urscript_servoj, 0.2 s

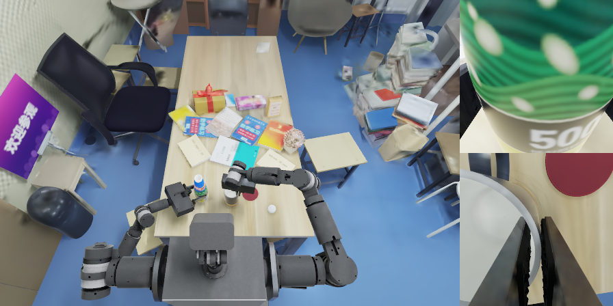R joints 7 103 143 62 111 -60 -100, 418 -90 111, 8 -2 -100, -20 -98 0, 6. L joints 64 67 114 106 112 53 30, 424 103 120, 48 -82 -31, -86 -51 0, 67. Camera -157 -41 1295, 57 -1 -82, -1 -100 0
servoj([0.1217, 1.8029, 2.5014, 1.0756, 1.9460, -1.0459, -1.7458]) # right
rq_move(238) # right
servoj([1.1159, 1.1638, 1.9857, 1.8425, 1.9564, 0.9289, 0.5296]) # left
rq_move(57) # left

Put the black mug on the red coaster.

servoj([0.1767, 1.7873, 2.4654, 1.0877, 2.0181, -1.0582, -1.5132]) # right
rq_move(255) # right
servoj([1.1196, 1.1605, 1.9862, 1.8426, 1.9572, 0.9299, 0.5298]) # left
rq_move(179) # left
